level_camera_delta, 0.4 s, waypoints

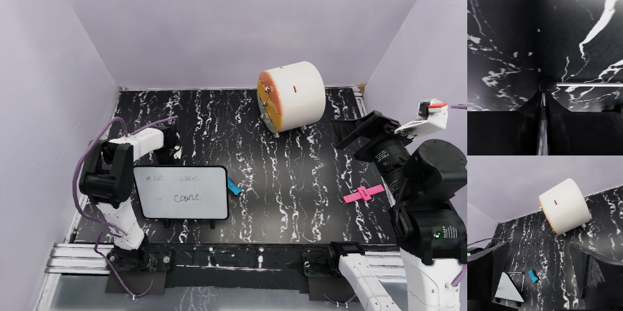R 254 446 330, -13 10 99, 88 46 7, 87. L -244 853 357, 0 98 -18, 100 0 0, 4. Camera 865, -2 87 50, 100 2 0

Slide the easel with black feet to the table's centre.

R500500500500500500500 L475492526500501501496
